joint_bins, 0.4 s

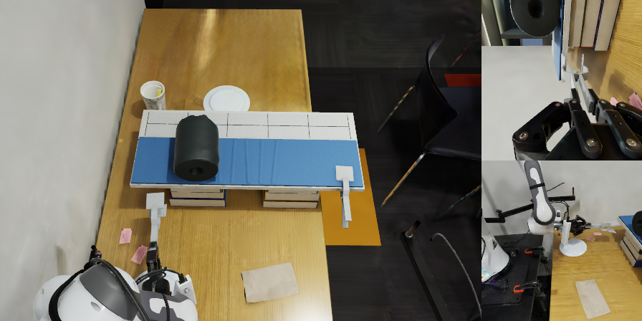R joints 65 41 -20 -146 -143 104 103, 486 228 166, 98 15 -16, -15 -2 -99, 21. Camera -24 -15 1369, 56 -1 -83, -1 -100 0

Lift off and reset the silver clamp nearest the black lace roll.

129 128 127 128 128 129 130 0
